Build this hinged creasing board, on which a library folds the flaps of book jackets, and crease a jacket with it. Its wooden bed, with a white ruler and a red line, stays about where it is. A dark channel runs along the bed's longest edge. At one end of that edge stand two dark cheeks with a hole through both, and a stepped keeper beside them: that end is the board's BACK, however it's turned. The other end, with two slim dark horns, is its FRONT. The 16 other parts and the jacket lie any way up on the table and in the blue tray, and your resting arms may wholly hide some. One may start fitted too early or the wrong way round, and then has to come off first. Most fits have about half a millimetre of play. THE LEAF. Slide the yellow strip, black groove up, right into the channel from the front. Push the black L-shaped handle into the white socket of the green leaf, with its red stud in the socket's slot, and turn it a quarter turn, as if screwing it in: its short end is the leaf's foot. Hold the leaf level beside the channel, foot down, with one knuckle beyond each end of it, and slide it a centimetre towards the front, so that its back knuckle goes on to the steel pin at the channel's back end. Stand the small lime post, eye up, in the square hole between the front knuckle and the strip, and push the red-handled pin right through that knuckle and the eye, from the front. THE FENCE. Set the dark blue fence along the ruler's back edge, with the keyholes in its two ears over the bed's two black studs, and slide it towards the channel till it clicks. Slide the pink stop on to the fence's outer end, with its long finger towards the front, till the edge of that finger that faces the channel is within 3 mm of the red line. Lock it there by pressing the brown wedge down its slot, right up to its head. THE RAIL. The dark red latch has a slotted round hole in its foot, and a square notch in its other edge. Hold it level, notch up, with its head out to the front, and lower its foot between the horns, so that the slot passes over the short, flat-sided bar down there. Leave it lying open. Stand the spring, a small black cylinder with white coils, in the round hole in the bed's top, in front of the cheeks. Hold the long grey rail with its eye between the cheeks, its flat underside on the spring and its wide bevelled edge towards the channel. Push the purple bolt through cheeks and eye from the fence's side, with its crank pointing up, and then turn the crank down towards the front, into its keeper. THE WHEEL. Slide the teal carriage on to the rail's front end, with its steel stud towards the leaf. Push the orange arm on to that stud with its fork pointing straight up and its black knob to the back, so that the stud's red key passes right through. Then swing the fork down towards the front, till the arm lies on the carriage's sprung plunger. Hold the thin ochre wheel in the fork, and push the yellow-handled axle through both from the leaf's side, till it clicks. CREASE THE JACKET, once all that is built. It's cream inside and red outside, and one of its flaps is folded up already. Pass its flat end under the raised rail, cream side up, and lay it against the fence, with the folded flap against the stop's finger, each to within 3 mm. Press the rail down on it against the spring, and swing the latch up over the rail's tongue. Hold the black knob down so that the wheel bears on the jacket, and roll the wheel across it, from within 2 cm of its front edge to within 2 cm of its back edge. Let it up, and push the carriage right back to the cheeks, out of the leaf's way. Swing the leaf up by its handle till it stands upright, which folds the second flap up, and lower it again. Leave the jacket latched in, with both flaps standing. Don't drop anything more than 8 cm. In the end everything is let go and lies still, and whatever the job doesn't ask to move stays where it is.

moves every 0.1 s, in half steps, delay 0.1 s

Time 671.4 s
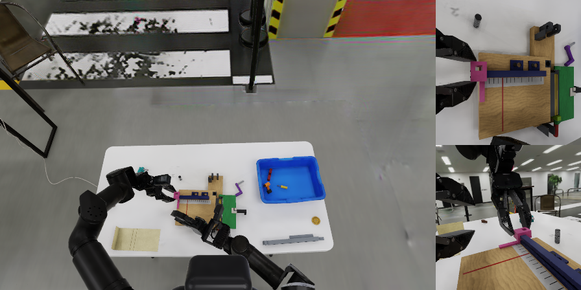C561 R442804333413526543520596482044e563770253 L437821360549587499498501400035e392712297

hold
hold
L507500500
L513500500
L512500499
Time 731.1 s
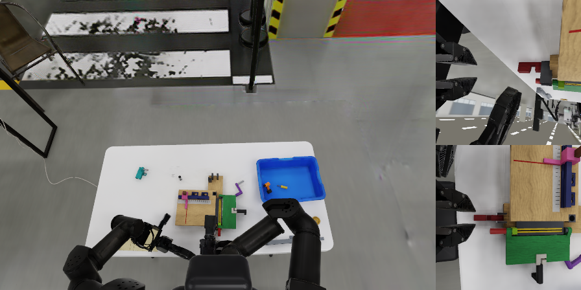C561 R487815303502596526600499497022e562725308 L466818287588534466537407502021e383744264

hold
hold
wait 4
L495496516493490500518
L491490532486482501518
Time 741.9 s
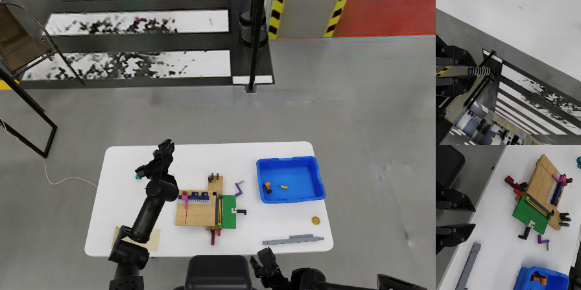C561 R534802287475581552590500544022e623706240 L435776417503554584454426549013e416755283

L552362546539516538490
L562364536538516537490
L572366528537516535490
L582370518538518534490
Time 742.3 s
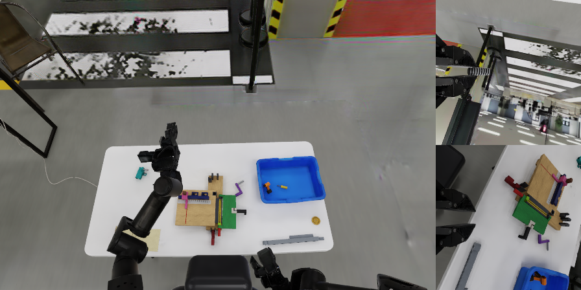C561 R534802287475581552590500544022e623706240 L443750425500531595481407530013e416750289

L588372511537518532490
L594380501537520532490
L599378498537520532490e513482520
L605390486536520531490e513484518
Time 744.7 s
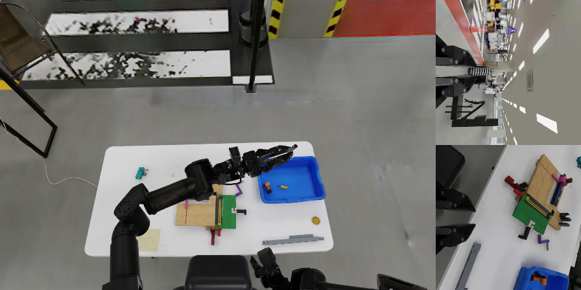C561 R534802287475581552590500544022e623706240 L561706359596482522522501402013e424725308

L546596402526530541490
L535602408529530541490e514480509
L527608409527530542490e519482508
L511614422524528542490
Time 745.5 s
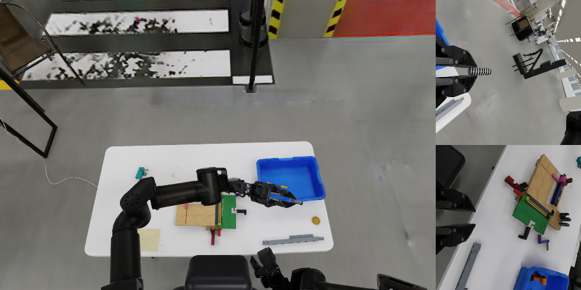C561 R534802287475581552590500544022e623706240 L567751330591541488472536411013e429714312

L447622470527524549490e518480507
L435618484527522549490e515484504
L430612490526520548490
L419606506529518548490
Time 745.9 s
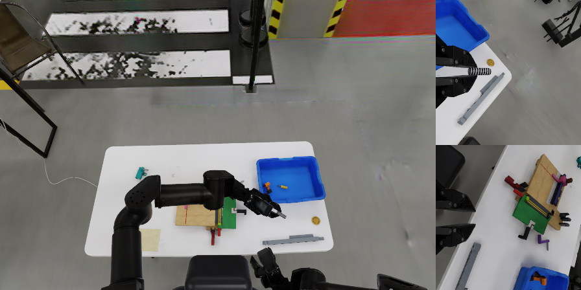C561 R534802287475581552590500544022e623706240 L554776326568572486446538425013e432709313

L412600516530516550490
L403592528530514550490
L400584533530512550490e524488502
L393572548531510551490e523494500
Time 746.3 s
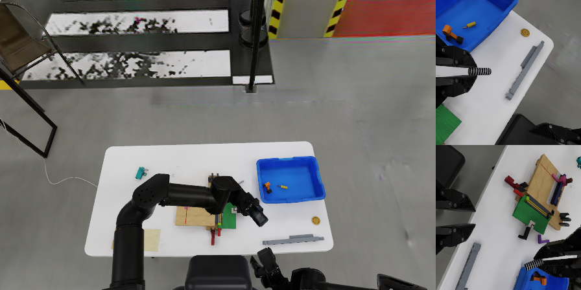C561 R534802287475581552590500544022e623706240 L536796332538592499427530439013e437703314

L396562549532508549490
L393546561536506548490
L391536568537506549490
L396524571540504550490e525520496
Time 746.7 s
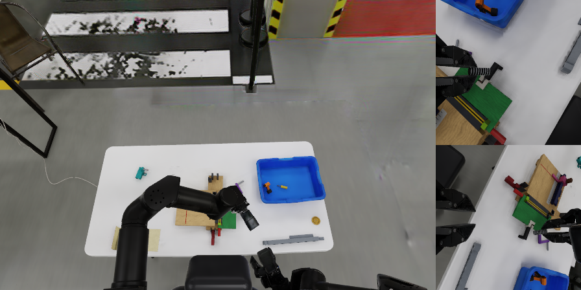C561 R534802287475581552590500544022e623706240 L514808345505597522416516448013e442702314

L397516573543502547490e504558495
L408514560540500540490
L412510556542498539490
L435514544535498529490e495578484
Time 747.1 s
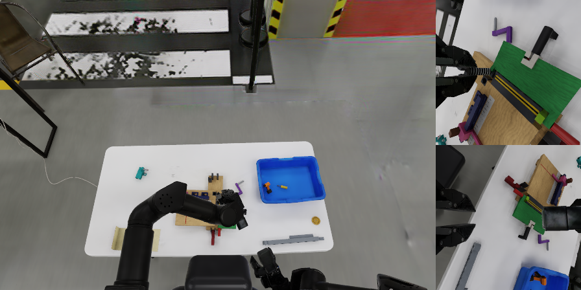C561 R534802287475581552590500544022e623706240 L494808362475582552412504452013e445710313

L457532523523498520490
L479532509510500510490
L495530496
L504514495e494524492
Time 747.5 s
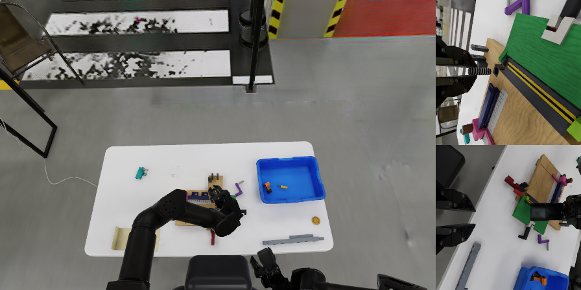C561 R534802287475581552590500544022e623706240 L485813367465570563413500451013e445722310

L505506494e494518495
L505504494
L506500495
L506500495
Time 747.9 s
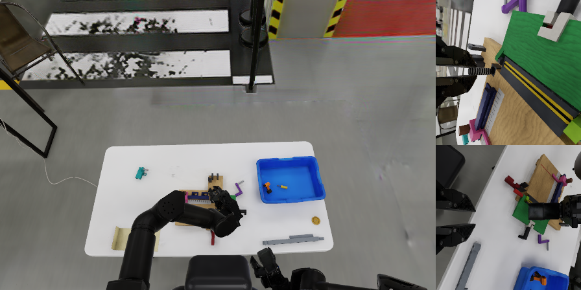C561 R534802287475581552590500544022e623706240 L485814367465570563412500452013e444725309

L506500495
L505500496
hold
hold
hold
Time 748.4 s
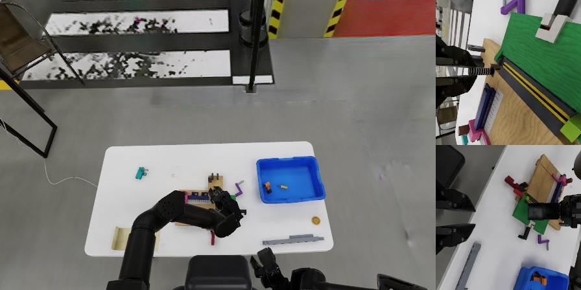C561 R534802287475581552590500544022e623706241 L486814367466570563412500452013e444724309

hold
R500514510494490502500
R500528520490480503500
R519552558484468505500
R528570577472456509500
R546566613467458510500
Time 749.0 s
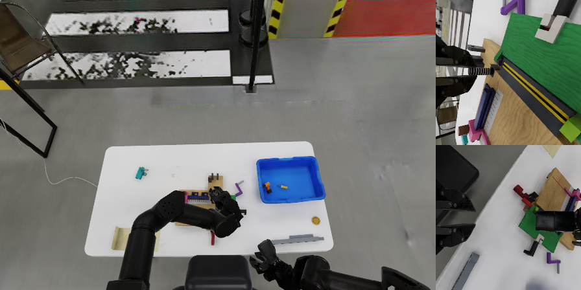C561 R534811290461586533579513560022e623705246 L486814367466570563412500452013e444724309

R547556625463464511500
R538532629458474514500
R526516623450482517500
R503492616451490525500e414532635
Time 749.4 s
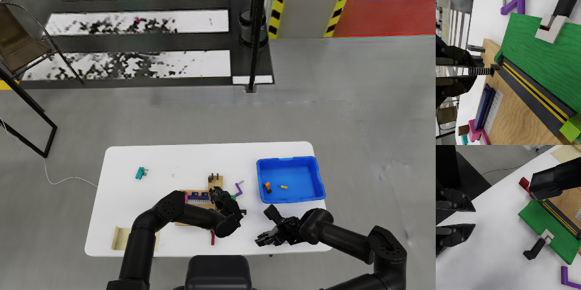C561 R540820309446584493559544568022e615707271 L486814367466570563412500452013e444724309

R487478605453496528500e401546618
R468470587453504533500
R461470577454506535500
R470480556468506527500
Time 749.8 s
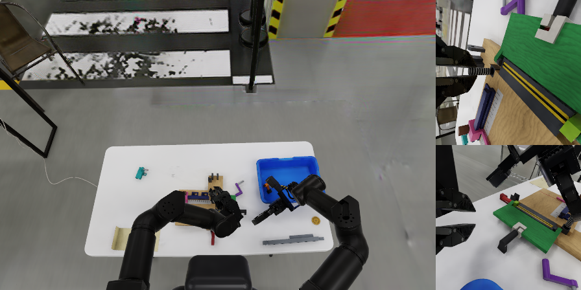C561 R535812328428559465541578547022e596715294 L486814367466570563412500452013e444724309

R483496533479506516500
R495502514489504506500
R500508503
R502506496
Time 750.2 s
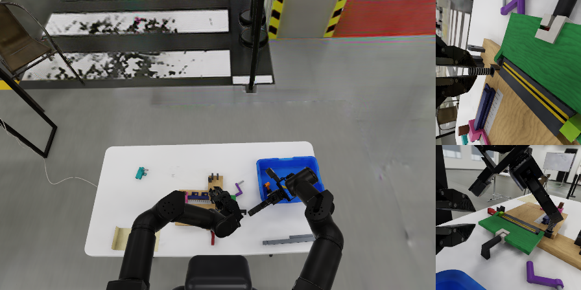C561 R531809335421546460533588535022e582723301 L486814367466570563412500452013e444724309

R502506496
R502506496
R500504497
hold
hold
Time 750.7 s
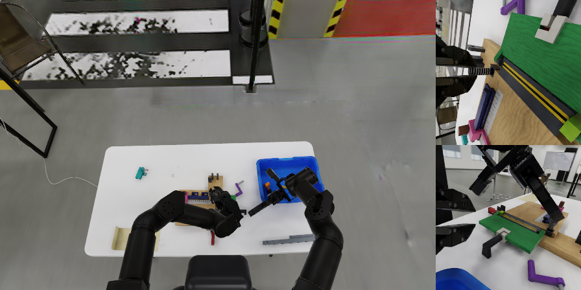C561 R531810335421546460534587535022e582723301 L486814367466570563412500452013e444725309

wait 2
L500500500504498499490
L502502499508496501490
L500506497
L500506497
hold
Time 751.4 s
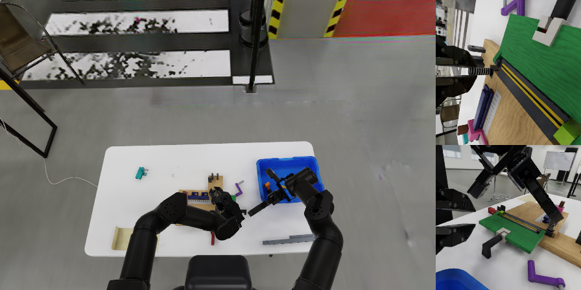C561 R531810335421546460534587535022e582723301 L486814366465567565413501451013e445727308

hold
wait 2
L500502500
L500506500
L500510500
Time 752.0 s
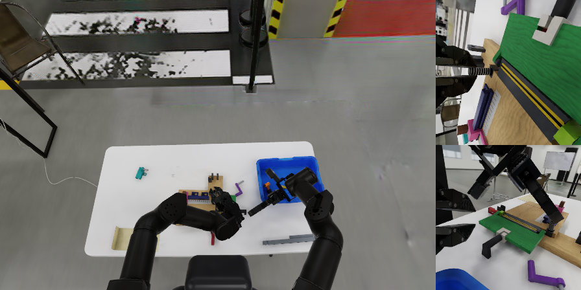C561 R531810335421546460534587535022e582723301 L486815366464567565413501451013e445727308

L500510500e487524490
L500510500e487526490
L499510498
L499510498
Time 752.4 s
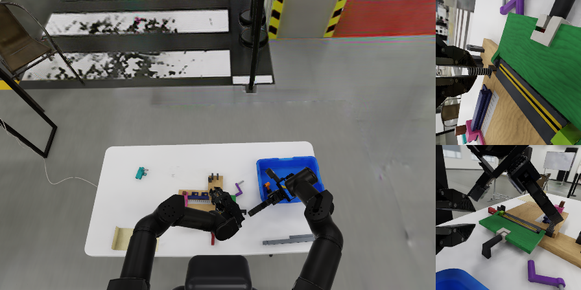C561 R531810335421546460534587535022e582723301 L486815367464567565413502450013e444730307

L499508498
L499508498
L499508498
L499508498
L499508498
L499508498
L499508498
L499508498
L499508498
L499508498
L499508498
L499508498
L500498500
L500488500500500500490
L500488500
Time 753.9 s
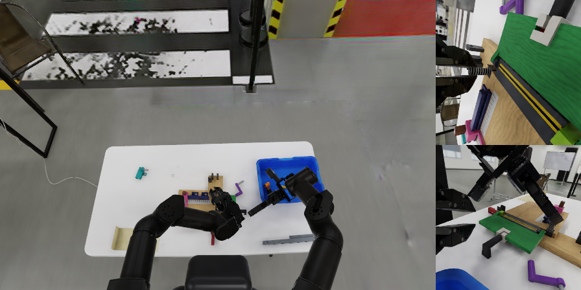C561 R531810335421546460534587535022e582723301 L486815366464567565413502450013e444731307

L500492503
hold
Le495506496
Le495508496
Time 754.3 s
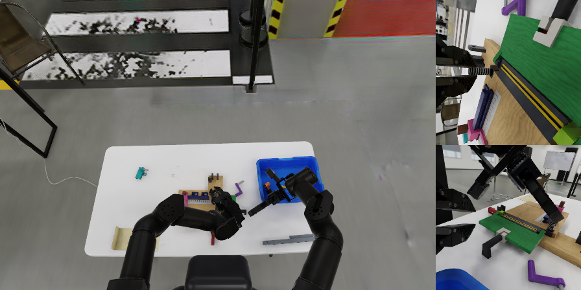C561 R531810335421546460534587535022e582723301 L486814367464567565413502450013e443730307

L499504498
hold
hold
hold
hold
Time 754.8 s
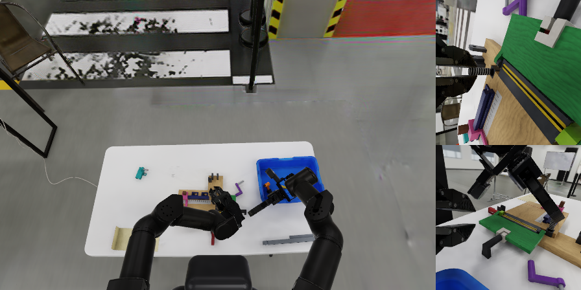C561 R531810335421546460534587535022e582723301 L486814367464567565414502450013e443731307

hold
hold
L499502498
L498502497
hold
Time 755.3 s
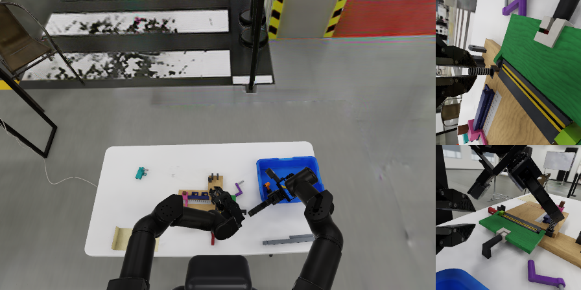C561 R531810335421546460534587535022e582723301 L486814367464567565413502450013e443731307

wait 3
L502504499
L500508500502500499490
L500510500
L500512500
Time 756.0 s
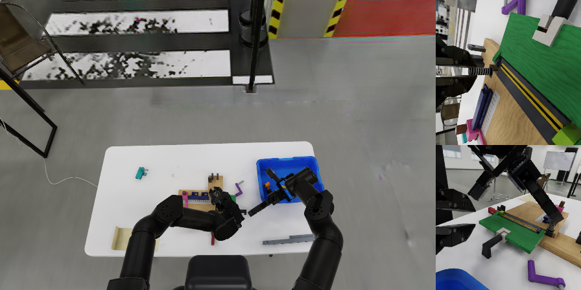C561 R531810335421546460534587535022e582723301 L486815366464567565414503450013e443732306

L502510499e494520489
L500508500e493522488
L500506500
hold
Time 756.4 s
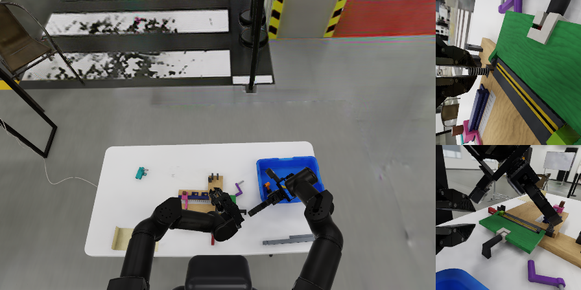C561 R531810335421546460534587535022e582723301 L486817366464567566413503450013e442735305

hold
hold
L500506500
L500512500
L500510500
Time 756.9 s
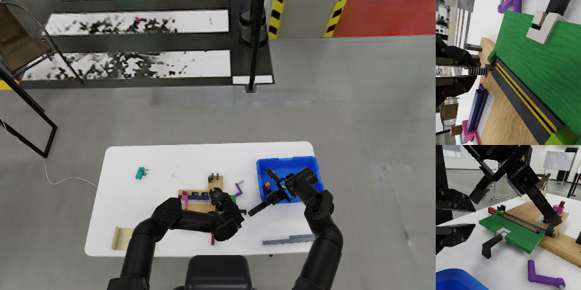C561 R531810335421546460534587535022e582723301 L486817366464567565414503450013e442735304

L500508500
L500506500e497514492
Le497512492
hold
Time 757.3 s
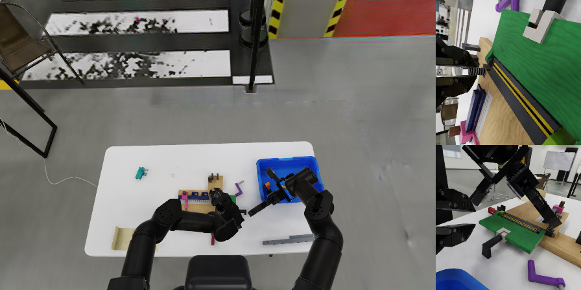C561 R531810335421546460534587535022e582723301 L486818366464567565414503450013e442737303

hold
hold
L500502500500500500514
L500502500500500500509
L502502499500500500507
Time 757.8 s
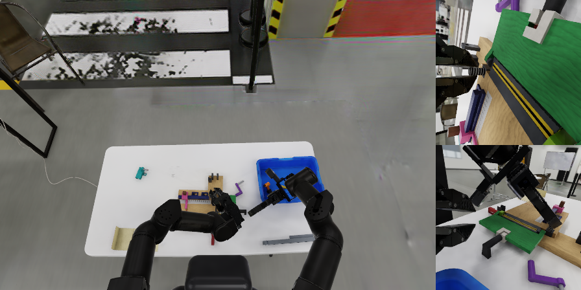C561 R531810335421546460534587535022e582723301 L486819367464567565414503450017e442737303

L502500499
hold
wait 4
L502492493
L506486488
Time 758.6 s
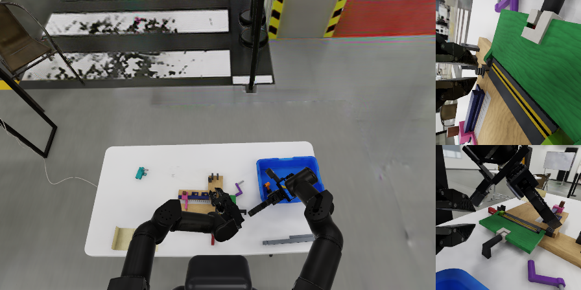C561 R531810335421546460534587535022e582723301 L486819366464567565414503449021e442737303

L512476483
L514470479
L517470480
L515472481e493500500
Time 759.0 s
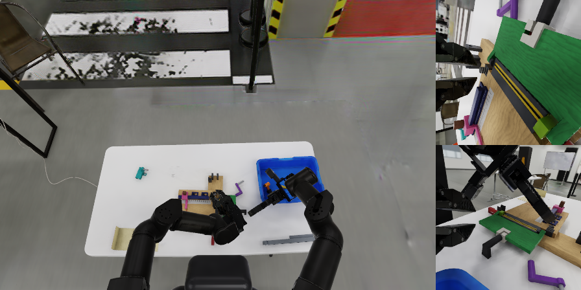C561 R531810335421546460534587535022e582723301 L488815362463567565414502449021e442736304

L510484490e493506498
L502498496
L500500500
hold
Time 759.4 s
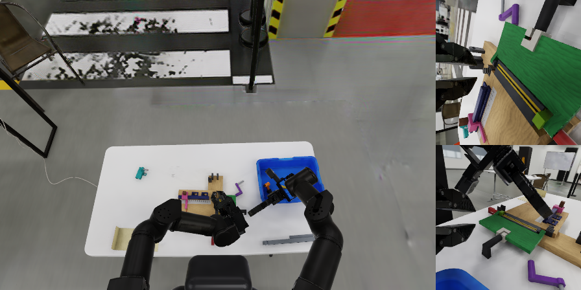C561 R531810335421546460534587535022e582723301 L489812360464567565414503449021e441736304

hold
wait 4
R498502511508504494514 L486490501500502497500
R494504522516508488514 L473482501
R488496547530514477511 L445462504
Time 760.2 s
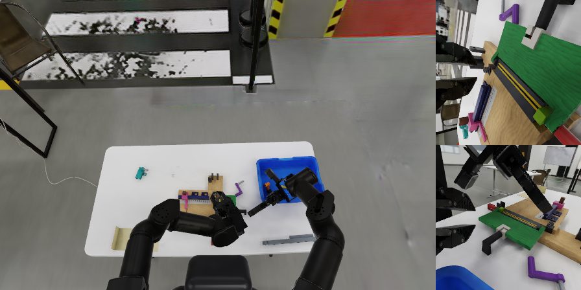C561 R531812336422551463538585537028e584721301 L488811359465567565413503450021e438735304

R483496563541520469500 L428448502
R478486567546520468500 L437456503
R477488563545520466500 L458470501501498502500
R474488562543520467500 L482486499
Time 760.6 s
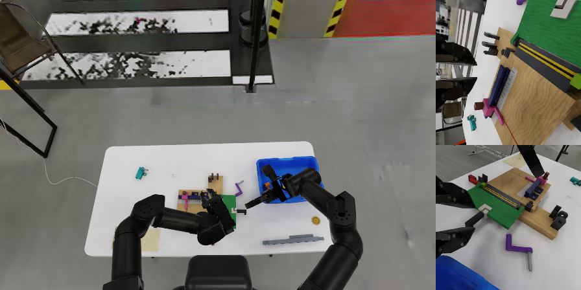C561 R530814348436576492563558551035e595713296 L476803359465567565413504450021e426730306

R474488565545520466500 L492494503
R476492564545520466500
R473494561545520466500e498526494
R476506548537516472500e485536504
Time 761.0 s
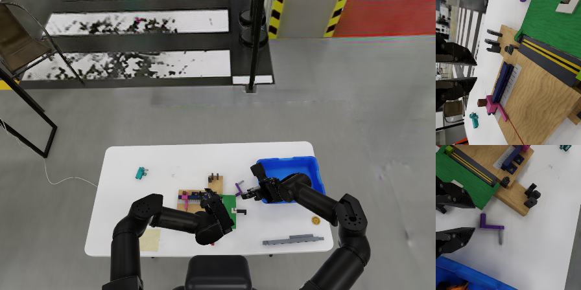C561 R527813363461587529583520552035e598712293 L475802359464567565414503450021e425729307

R467510540530512480500
R481516527516508488500
R483516510
R499510508 Le506488505
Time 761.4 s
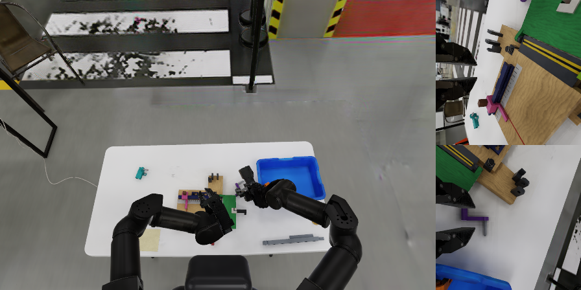C561 R523816370475585546588500547035e595717295 L475802360464567566414503450021e425728307

R499502506 Le506490505
hold
hold
hold
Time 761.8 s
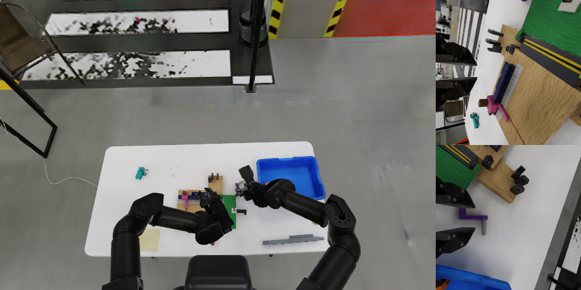C561 R523817371476585546588500547035e593718295 L474802360464566566414503450021e425727307

hold
R493520510
R487536520
R489544516
R495536514
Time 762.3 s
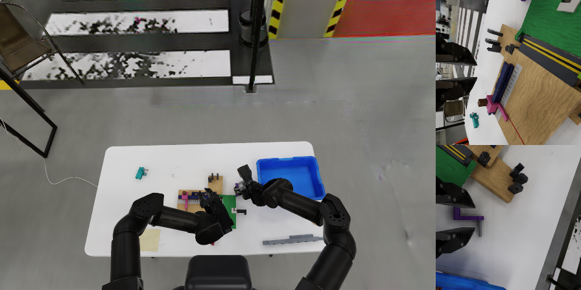C561 R521821374475585546588500547035e590720297 L474802360464567565414503449021e426727307

R497522510
R498518507
R495518506
R496518505
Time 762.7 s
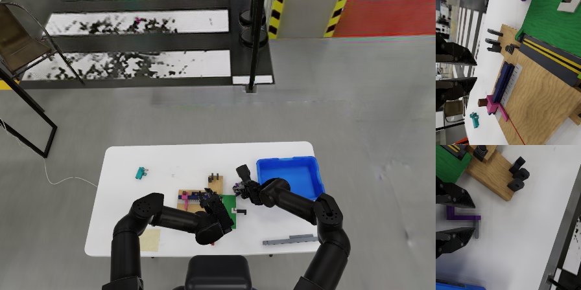C561 R520825376475585546588500547035e587723298 L474802360464567565414503449021e426727307

R496516505
R499514506
R498516504
R498516504
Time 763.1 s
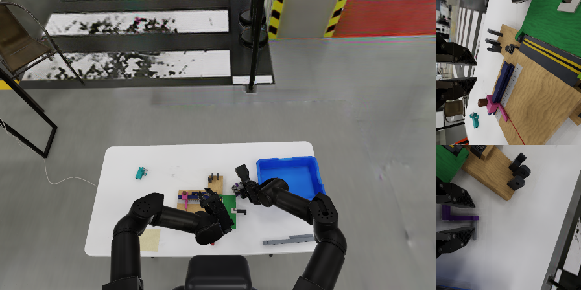C561 R519828377475585546588500547035e584724299 L474802360464567565414503449021e426727307

R498510501
R500504500
hold
hold
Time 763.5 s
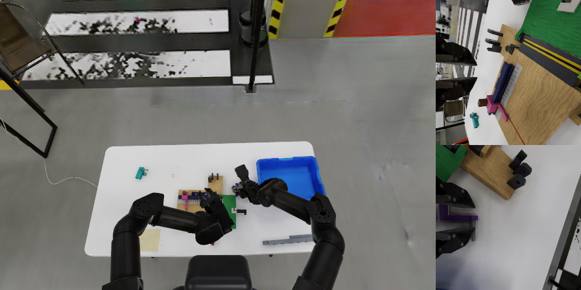C561 R519829378475585546588500547035e583725300 L474802360464567565414503449021e426727307

R500502500500500500465
R500502500500500500465
R502502499500500500474
R502500499500500500492
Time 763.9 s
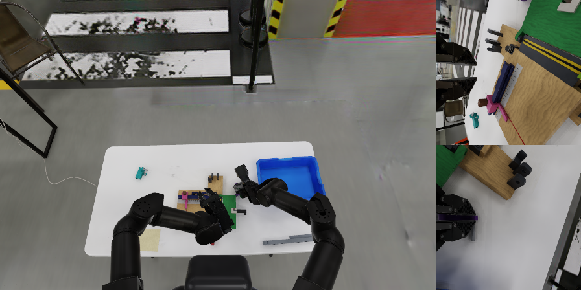C561 R519829378475585546588500547009e583725300 L474802360464567565414503449021e425727307

R502500499500500500491
R502500499500500500491
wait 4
R500488500 L484498489
R500476500 L466496478
R492444493495506504491 L429490459
R485416486490512507491 L405484444
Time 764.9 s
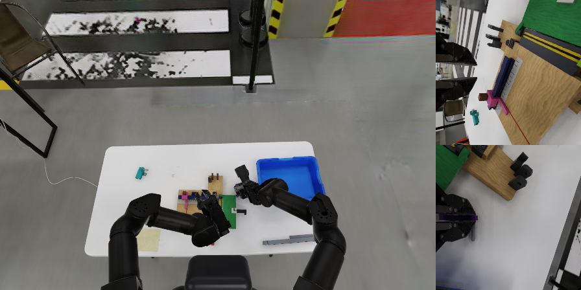C561 R520827376476586545589501546009e585723299 L470801356464567566414504450021e420726306

R468400471480526517491 L393484435
R458400454473536523491 L395484434
R455412444469540526491e529502478 L420490450
R454424442469542526491e526514475 L445494467
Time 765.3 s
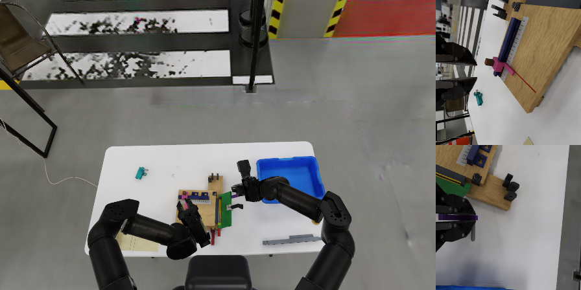C561 R514810367475590535595517524009e590719297 L450798345464566566414503450021e403722301

R453440438468542527491 L474494485
R456446438468542527491 L491498494
R460452437468542527491
R458456434467542525491 Le506490508
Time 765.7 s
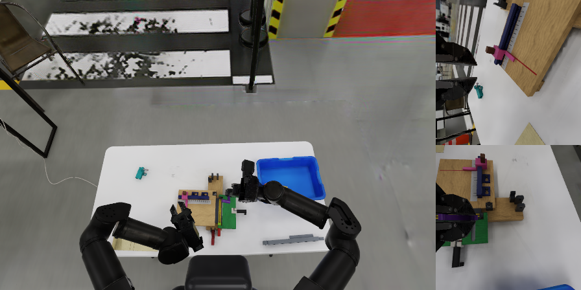C561 R506799354467592522592536487009e595722293 L445797341464567565414503449021e398720299

R458470434467542525491 Le507490510
R456480435467540525491
R470494450475530519491
R478500464484520512491e501538474
